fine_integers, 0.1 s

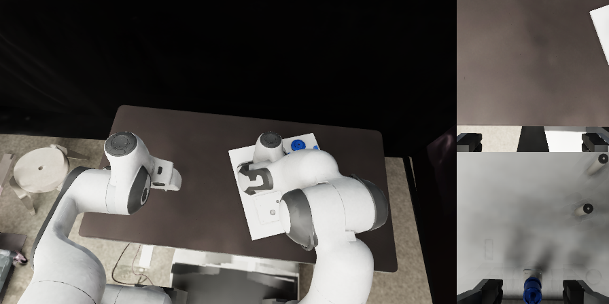R 524 -100 33, 0 0 -100, 33 -94 0, 48. L 332 253 310, 1 0 -100, -1 -100 0, 78. Camera 40 1 1189, 44 3 -90, 10 -100 1
52375,-10028,3322,-30957,-5206,18,4752,33151,25333,31002,31384,-103,208,7778

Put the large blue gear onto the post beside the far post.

52277,-10026,3472,-30948,-5205,30,4725,33152,25332,31003,31384,-103,209,7800
